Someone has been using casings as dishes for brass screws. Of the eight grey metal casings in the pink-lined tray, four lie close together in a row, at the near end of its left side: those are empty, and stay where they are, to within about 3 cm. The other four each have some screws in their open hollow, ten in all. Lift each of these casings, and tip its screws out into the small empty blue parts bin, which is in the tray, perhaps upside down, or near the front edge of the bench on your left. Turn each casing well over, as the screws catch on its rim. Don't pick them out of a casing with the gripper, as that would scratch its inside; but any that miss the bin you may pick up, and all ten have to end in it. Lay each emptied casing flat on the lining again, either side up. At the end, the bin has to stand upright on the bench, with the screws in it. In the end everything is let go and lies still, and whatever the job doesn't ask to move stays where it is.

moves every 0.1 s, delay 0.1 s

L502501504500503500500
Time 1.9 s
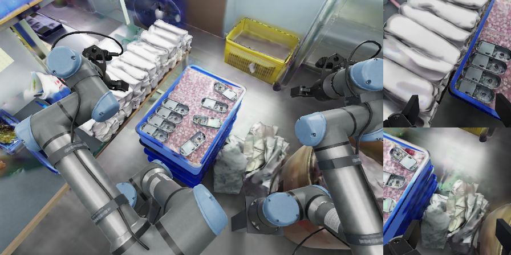C561 R610659373503588548600501492087 L428661382503588547600501493088

L509504517498512501500
L521510535497524502500
L536519553495536503500
L553530565495546504500
L574541573495553504500
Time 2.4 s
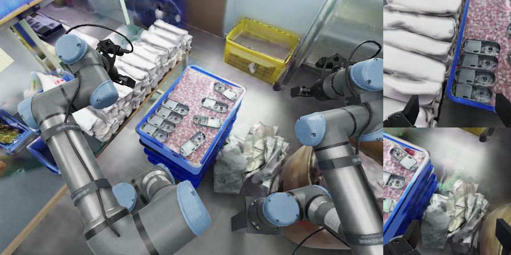C561 R610659373503588548600501492087 L439667398517591538589503455088

L595554572496557504500
L613566564496558504500
L623575550497557503500
L624577532498552502500
L614573516498545501500
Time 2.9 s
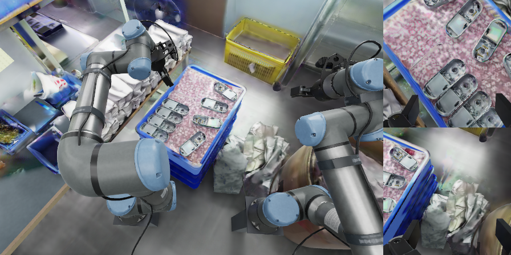C561 R610659373503588548600501492087 L489696423534594509521502402088

L592560504499535501500
L560540499499522500500
L527519498500510500500
L507504500
hold
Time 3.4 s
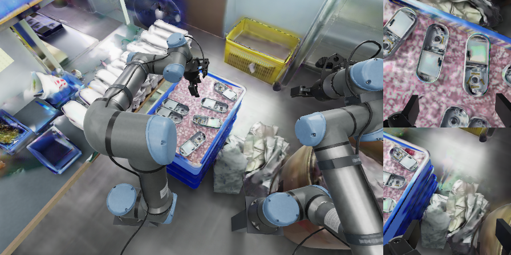C561 R610659373503588548600501492087 L514713422534594497488501401088

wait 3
L507510506500502500500
L524536518499507500500
L545569531499513500500
L560595534499518500500
L560598526500517500500
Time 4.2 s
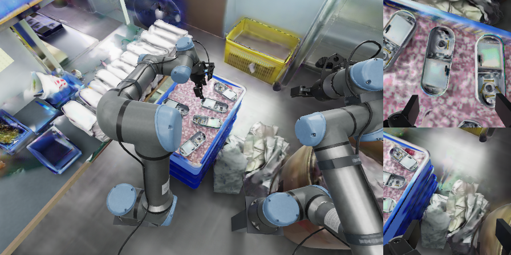C561 R610659373503588548600501492087 L527733431533594492475500403088

L544575514500513500500
L521537505500506500500
L505510501
hold
hold
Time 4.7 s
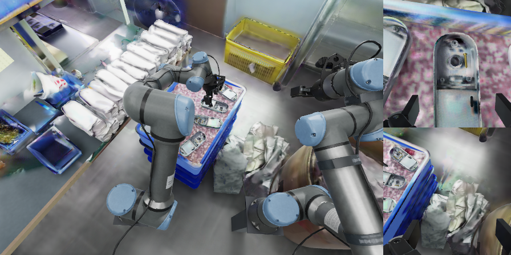C561 R610659373503588548600501492087 L538752434532594488464500407088

hold
L501505500
L501511499
L501517498
L501518498
L502518499
L502518499
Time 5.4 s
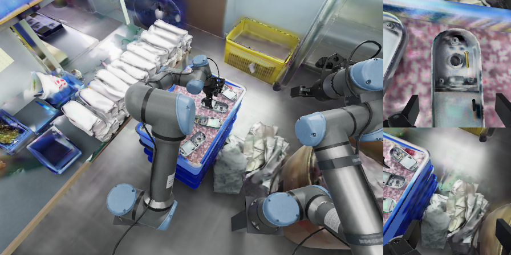C561 R610659373503588548600501492087 L539758434532594488464500407088

L501517498
L500513498499500500488
L500509499499500500488
L501505500500500500460
L500503500500500500460
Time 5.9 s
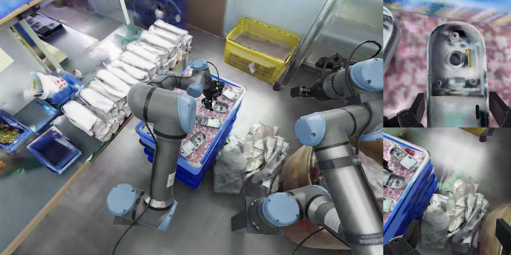C561 R610659373503588548600501492087 L539763434532594488464500407075

L500501500500500500461
L500501499500500500470
L500501499500500500470
L500501499500500500470
L500477499
